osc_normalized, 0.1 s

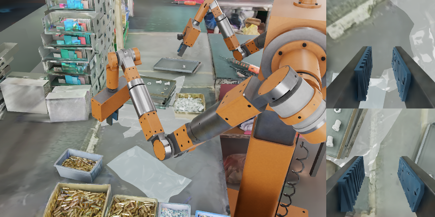R 486 -468 187, 41 15 -90, 34 -94 0, 37. L 571 102 125, 22 -19 -96, -25 -96 13, 21. Camera 75 867 760, 30 -78 -55, -94 -35 0

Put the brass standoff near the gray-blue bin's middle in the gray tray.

[0.000, 0.000, 0.000, 0.000, 0.000, 0.000, 0.15, 0.035, 0.165, -0.020, 0.048, 0.071, 0.131, 0.52]
